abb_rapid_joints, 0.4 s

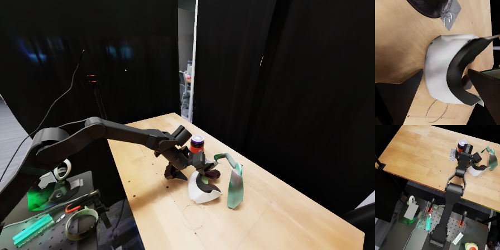R joints 5 138 105 -26 21 -51, 576 -9 44, 52 -30 -80, 60 -54 59, 83. Camera 332 -320 501, 48 74 -47, 85 -53 3
MoveAbsJ [5.3,137.9,104.7,-25.6,20.5,-51.0], vmax, fine, tool0;
g_MoveTo 83.4;

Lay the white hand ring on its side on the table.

MoveAbsJ [5.8,136.8,104.2,-26.3,20.6,-50.3], vmax, fine, tool0;
g_MoveTo 83.9;
